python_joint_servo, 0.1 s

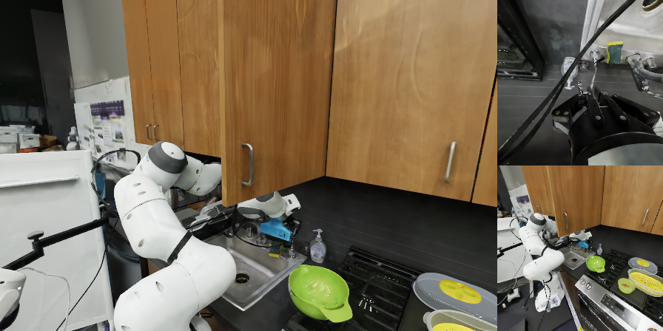R joints -73 -50 106 -123 118 156 -73, 583 349 222, 67 31 -68, -41 91 2, 14. Camera -97 -447 722, 48 85 -20, 87 -49 0
arm.servo_j([-1.272, -0.870, 1.852, -2.148, 2.060, 2.728, -1.272])
arm.gripper.move(0.014)

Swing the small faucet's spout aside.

arm.servo_j([-1.294, -0.910, 1.865, -2.126, 2.081, 2.732, -1.276])
